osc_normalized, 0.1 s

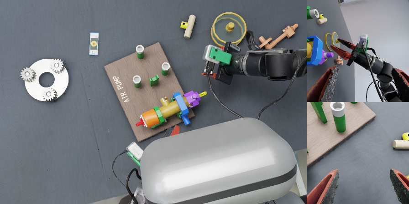R 392 -154 103, 41 50 -76, 84 -53 10, 57. L 222 8 211, 81 -58 -4, -7 -17 98, 61. Camera 166 75 1037, 17 -5 -98, -26 -96 0

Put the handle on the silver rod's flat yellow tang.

[0.113, -0.032, -0.068, -0.039, 0.043, 0.003, -0.26, 0.000, 0.000, 0.000, 0.000, 0.000, 0.000, -0.35]
